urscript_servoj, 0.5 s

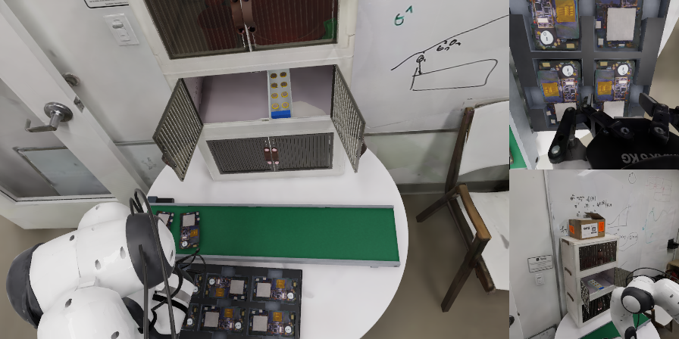R joints 24 58 3 -125 -59 178 -9, 325 257 38, -5 -1 -100, -100 -6 5, 84. Camera 166 -185 1166, 50 20 -84, 14 -98 -15
servoj([0.4146, 1.0040, 0.0457, -2.1803, -1.0259, 3.1149, -0.1627])
rq_move(10)

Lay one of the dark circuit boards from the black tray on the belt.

servoj([0.4431, 1.0373, 0.0195, -2.1601, -1.0195, 3.1420, -0.1462])
rq_move(12)
